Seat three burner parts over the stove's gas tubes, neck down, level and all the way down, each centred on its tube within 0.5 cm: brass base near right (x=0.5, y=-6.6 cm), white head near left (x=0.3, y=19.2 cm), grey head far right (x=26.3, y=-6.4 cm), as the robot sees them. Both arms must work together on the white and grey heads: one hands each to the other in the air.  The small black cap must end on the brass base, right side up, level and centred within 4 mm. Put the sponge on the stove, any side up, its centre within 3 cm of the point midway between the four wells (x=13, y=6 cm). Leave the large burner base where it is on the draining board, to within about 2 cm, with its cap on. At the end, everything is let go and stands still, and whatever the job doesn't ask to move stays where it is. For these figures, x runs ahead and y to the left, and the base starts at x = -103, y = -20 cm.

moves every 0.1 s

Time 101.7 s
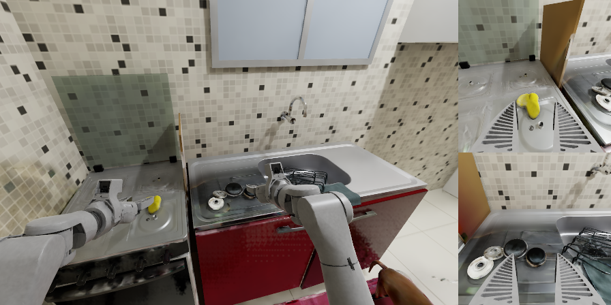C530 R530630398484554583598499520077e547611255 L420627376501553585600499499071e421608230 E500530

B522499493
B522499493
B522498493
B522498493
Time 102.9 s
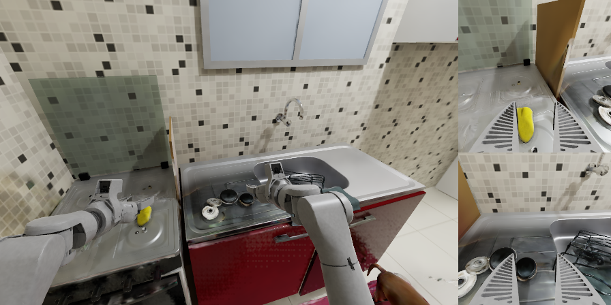C530 R530625399484554583598499519077e546606256 L420622378501553585600499499071e421604232 E500530

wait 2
L497505501500498500500e506502501
L490515502499491500500e523509504
L485527501498483499500e546515507
L488532497497479498500e562515510
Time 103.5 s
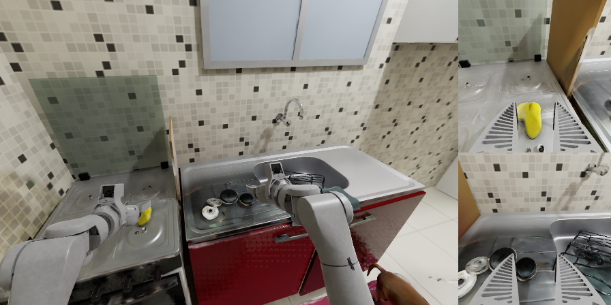C530 R530625399484554583598499519077e546606256 L415629377487555583599501515071e432607233 E500530

L496530494496480497500e567510512
L503523493496484497500e560504512
L506513495498490498500e541500508
L504505499500495499500e518499503
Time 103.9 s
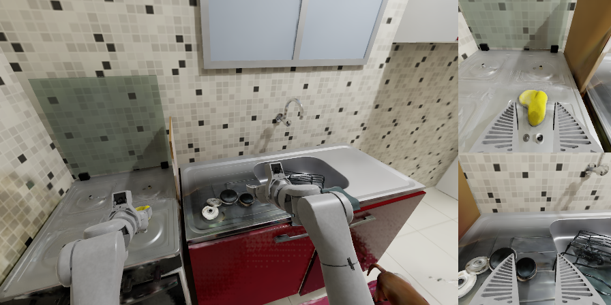C530 R530625399484554583598499519077e546606256 L414637375472558576594500534071e451610236 E500530

L501502500
L502502500
L502502500
L501502500
L501502500
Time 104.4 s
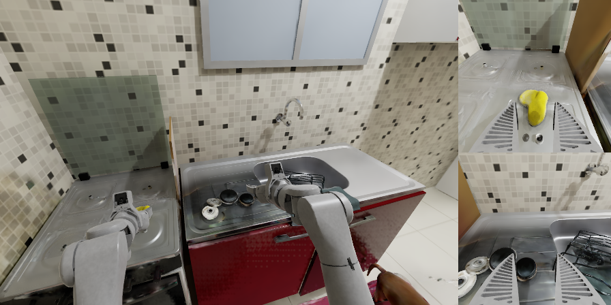C530 R530625399484554583598499519077e546606256 L415637375472558576594500535071e452609236 E500530

hold
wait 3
L500513506499501500500e494500499
L499537513e487500495
L494543512e485500492
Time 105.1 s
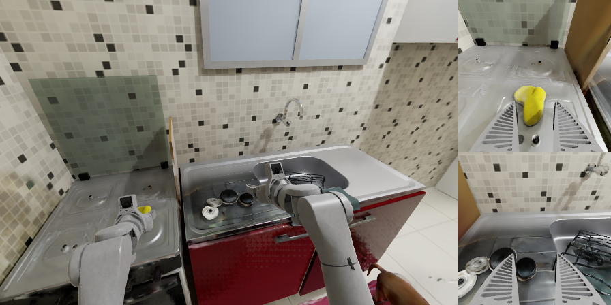C530 R530625399484554583598499519077e546606256 L416646379473559576594499534071e450610236 E500530

L494525504e492500494
L496507500
L497500500
L497500499
L497500499
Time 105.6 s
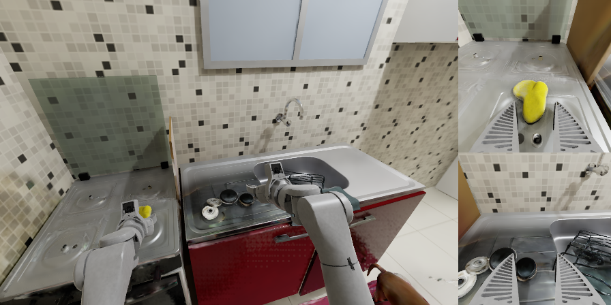C530 R530625399484554583598499519077e546606256 L415650379473559576594500534071e448610235 E500530

L498499500
hold
hold
L499499500501499500460
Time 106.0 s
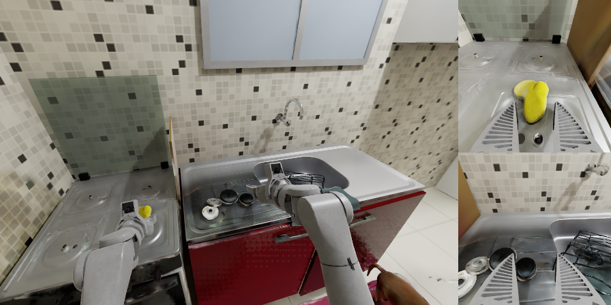C530 R530625399484554583598499519077e546606256 L414650379472559576594500534062e448609235 E500530

L499499500501499500460
L499501499500500500468
L499501499500500500480e495500498
L500500499500500500480
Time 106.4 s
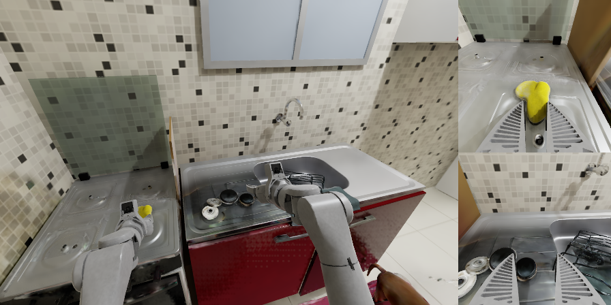C530 R530625399484554583598499519077e546606256 L414650379472558576594500535041e448609234 E500530

L501499500500500500480
L502493501
L501489501
L500483501e489500503
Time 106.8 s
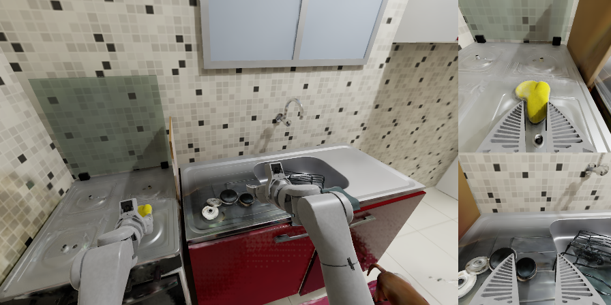C530 R530625399484554583598499519077e546606256 L414648379472559576594499535041e447610235 E500530

L500481501e488500504
L499477502
L499474503
L500482503
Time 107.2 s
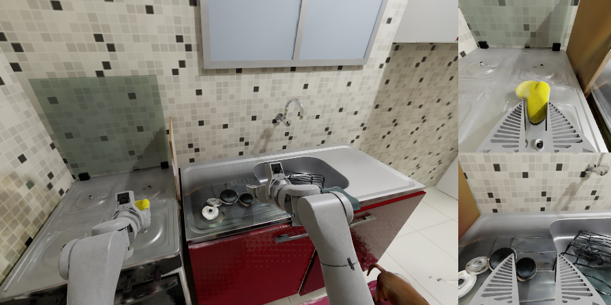C530 R530625399484554583598499519077e546606256 L414640378472559576594500535041e445610237 E500530

L500492503
L501498502
L501499501
hold
L501499501
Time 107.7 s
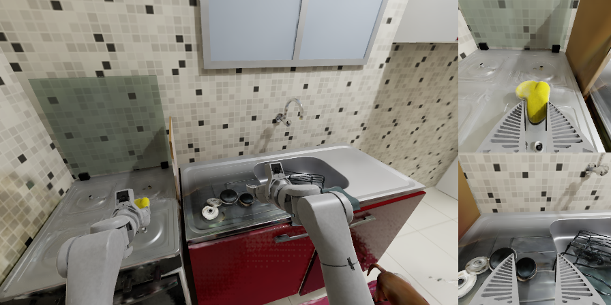C530 R530625399484554583598499519077e546606256 L414639379472558576594500535040e444610238 E500530

hold
hold
hold
L499500501e499500500
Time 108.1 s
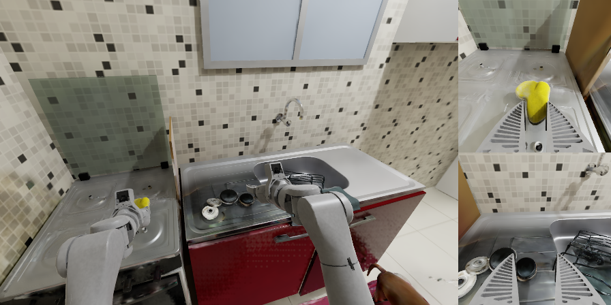C530 R530625399484554583598499519077e546606256 L414639379472558576594499535040e444610238 E500530

L495502504501501500490e496500500
L489505508501503501490e491500501
L484508510501505501490e486499502
L479508511501506501490e482498503
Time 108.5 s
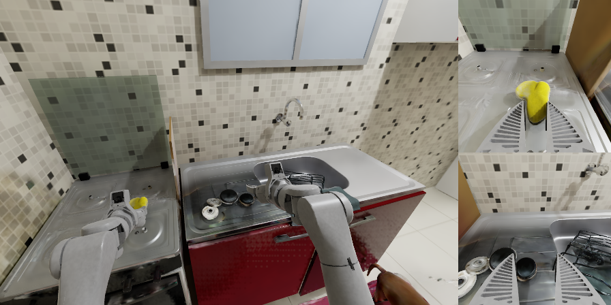C530 R530625399484554583598499519077e546606256 L409641382476557578595499530040e440609238 E500530

L475508512500507501490e479498504
L472508511500508501490e478497505
L470506509501509502490e477496504
L469505505500509501490e477495503
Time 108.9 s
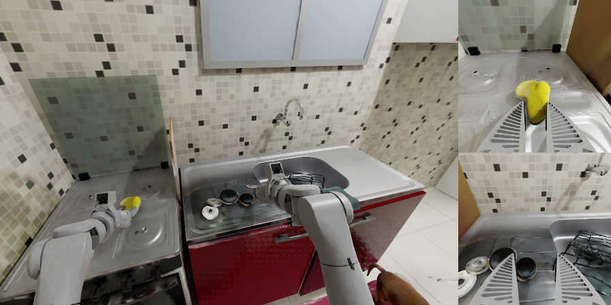C530 R530625399484554583598499519077e546606256 L398644385485557581598500519040e431608239 E500530

L470505502499509501490e476494504
L472503500499509501490e478494503
L474502496499509500490e480494502
L477500494499508500490e483494502
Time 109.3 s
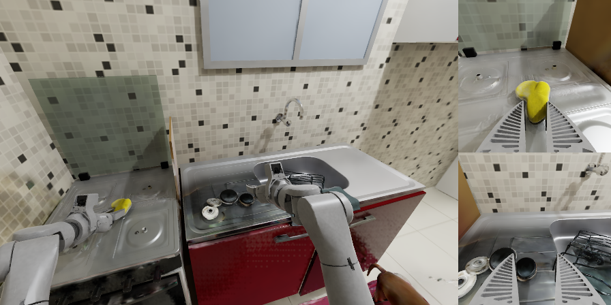C530 R530625399484554583598499519077e546606256 L386645384495558582600500506040e423606240 E500530

L482500494499506500490e486495502
L487500495499504500490e490496502
L492500497e493497501
L497500499e497499501
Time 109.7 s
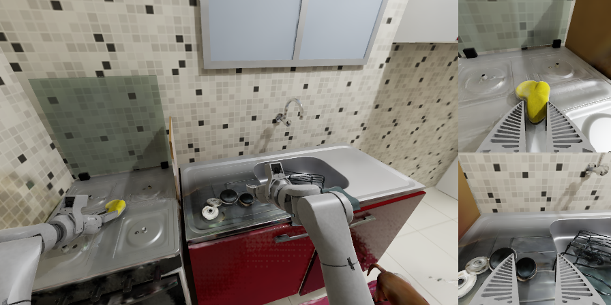C530 R530625399484554583598499519077e546606256 L382645382499558581600500501040e419604241 E500530

hold
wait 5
L500506500500501499490
L500510500
L501509501
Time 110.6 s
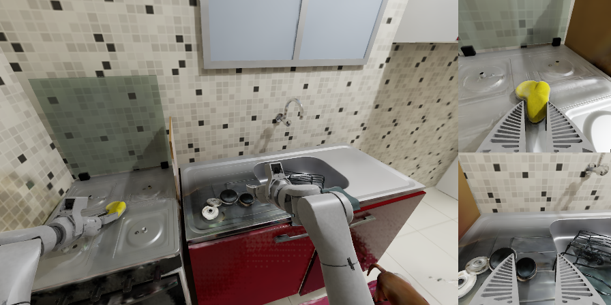C530 R530625399484554583598499519077e546606256 L382648382500559581600500500040e419604241 E500530

L501508501
L501505501500500500532
L501502500500500500532
L501500500500500500524
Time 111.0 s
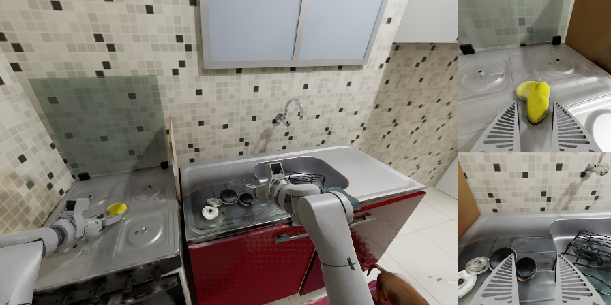C530 R530625399484554583598499519077e546606256 L382649382500559581600500500068e420604241 E500530

hold
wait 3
L501499501
L500498500
L500484495
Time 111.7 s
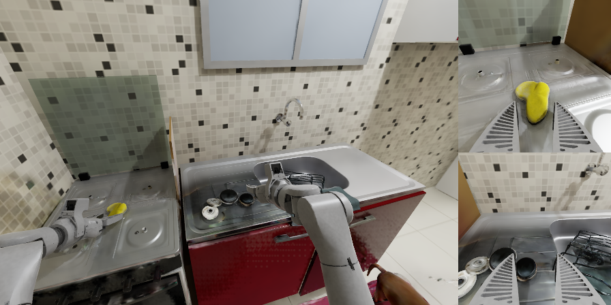C530 R530625399484554583598499519077e546606256 L382648382500559581600499500070e419604240 E500530

L500471491
L499467485500500500509
L498468481500500500509
L498473480500500500505
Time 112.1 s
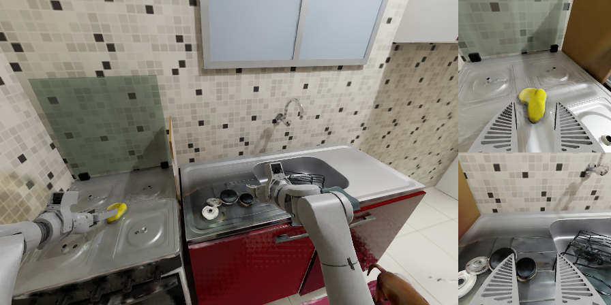C530 R530625399484554583598499519077e546606256 L382635376500558581600499500077e417603237 E500530

L499478482
L500489489
L500496496
hold
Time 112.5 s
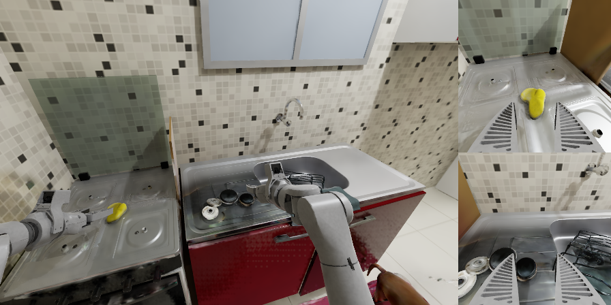C530 R530625399484554583598499519077e547606256 L382631372500558581600499500077e416602234 E500530

hold
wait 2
R496500501500499500500e502500501
R487502504501495499500e513501506
R477506507501490498500e527502512
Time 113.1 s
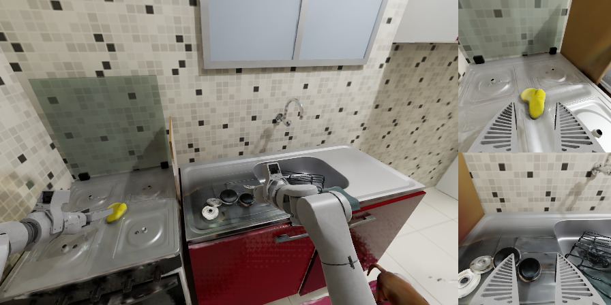C530 R526626400480554582597499525077e550606257 L382631372500558581600499500077e415602234 E500530

R478511508500487497500e540501517
R485516507499487497500e548498520
R497520506498489497500e552494520
R509522505497492497500e551490519
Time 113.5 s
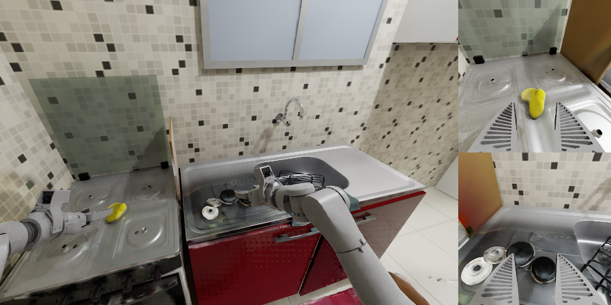C530 R518634401466557575591499542077e568605264 L382631372500558581600499500077e415602234 E500530

R519520505496495497500e546488517
R523515505496497498500e537488514
R519508505e523491508
R509503503e510496503
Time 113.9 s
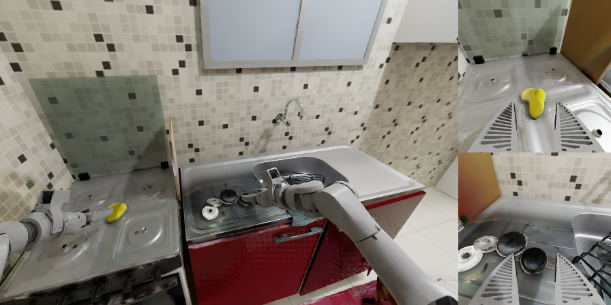C530 R525639402465561571589499545077e581602268 L382631372500558581600499500077e415602234 E500530

hold
R498499500
R498499500
R498500500
hold
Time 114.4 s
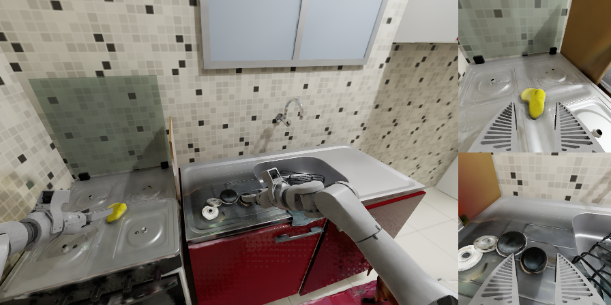C530 R525640402464561571589499546077e581602268 L382631372500558581600499500077e415602234 E500530

hold
hold
R498506503e497501501
R495519507e492502500
R494522508e490503500
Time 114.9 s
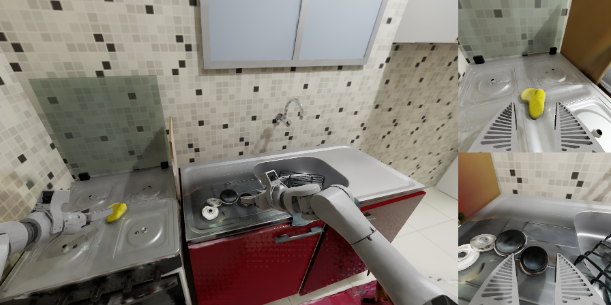C530 R524644403464561571589499545077e580602268 L382631372500558581600499500077e415602234 E500530

R496512504e494501500
R498502502
hold
hold
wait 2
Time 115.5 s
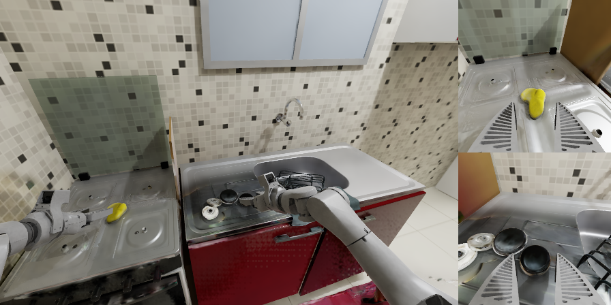C530 R523646404464561571589499545077e578602268 L382631372500558581600499500077e415602234 E500530

R499507503e495501500
R495519507e488503500
R493522506e486503500
R494512503e492502500
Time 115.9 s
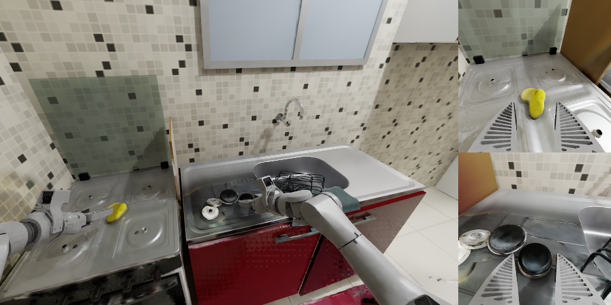C530 R522652406464561571589499545077e575603268 L382631372500558581600499500077e415602234 E500530

R497504500
hold
hold
hold
R501500500500500500465
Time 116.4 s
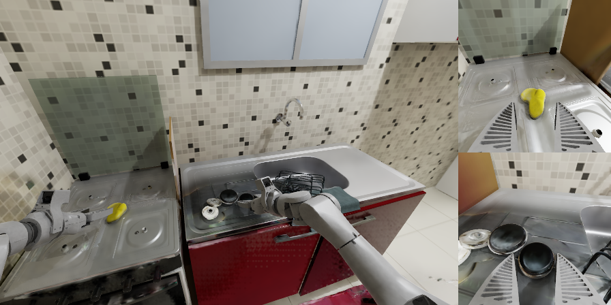C530 R521652406464561571589499546077e574603268 L382631372500558581600499500078e415602234 E500530

R502500500500500499465
R502500500500500499476
R502500500500501500477
R502499500500501500477
R502498500
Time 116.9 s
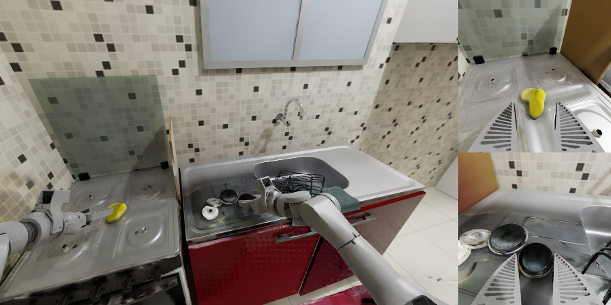C530 R521652406465561571589499545067e574603268 L382631372500558581600499500078e415602234 E500530

R502494501
R501489501
R500480498
R498473496
